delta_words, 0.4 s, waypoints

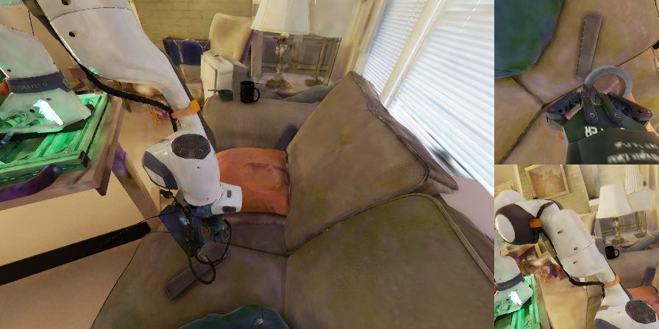R -95 540 260, 1 100 -3, -71 3 70, 17. Camera 685, 1 68 74, 100 -1 0

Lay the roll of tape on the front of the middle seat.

R left 122 down 35 near 122 ccw 3 tipright 3 close 17
